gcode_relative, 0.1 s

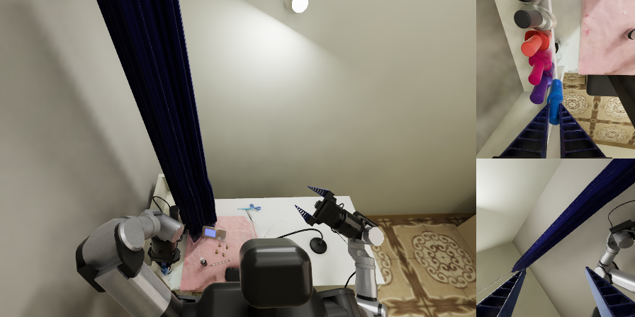R 383 -204 437, 44 81 38, -55 58 -60, 84. L 243 353 178, -12 19 -98, -11 -98 -17, 15. Camera -96 56 1184, 68 -2 -73, -5 -100 -1

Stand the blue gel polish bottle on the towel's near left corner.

T1 G91 G1 X0.0 Y0.0 Z0.0 A0.0 B0.0 C0.0 S84.9
T2 G91 G1 X0.0 Y-1.9 Z-0.2 A0.1 B0.2 C0.0 S0.0
